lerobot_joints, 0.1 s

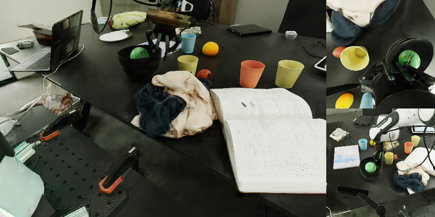R joints 0 40 16 -102 -1 137 -22, 613 187 82, -11 16 -98, -56 81 19, 31. Camera 53 -317 378, 60 54 -59, 65 -76 -2
{"j1.pos": -0.4, "j2.pos": 39.6, "j3.pos": 15.6, "j4.pos": -102.1, "j5.pos": -0.6, "j6.pos": 137.4, "j7.pos": -21.9, "grip.pos": 35}

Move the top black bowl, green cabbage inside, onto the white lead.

{"j1.pos": -0.4, "j2.pos": 39.3, "j3.pos": 15.8, "j4.pos": -102.3, "j5.pos": -0.5, "j6.pos": 137.5, "j7.pos": -21.9, "grip.pos": 34}
